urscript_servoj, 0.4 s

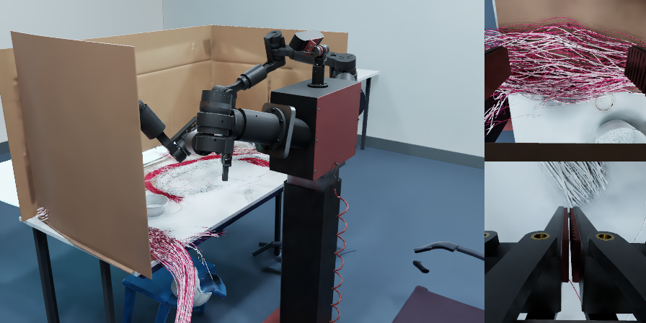R joints 4 63 -7 -80 97 66 26, 424 -123 48, 5 6 -100, 76 -65 0, 2. L joints 6 106 -140 -105 86 142 -33, 372 477 193, -1 3 -100, 100 2 -1, 86. Camera -817 1438 848, 56 -76 -34, -81 -59 0
servoj([0.0626, 1.0946, -0.1181, -1.3920, 1.6866, 1.1449, 0.4568]) # right
rq_move(250) # right
servoj([0.0975, 1.8458, -2.4368, -1.8286, 1.4937, 2.4846, -0.5675]) # left
rq_move(0) # left

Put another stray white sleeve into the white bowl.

servoj([0.1141, 1.2074, -0.0501, -1.3180, 1.6266, 1.0677, 0.5280]) # right
rq_move(255) # right
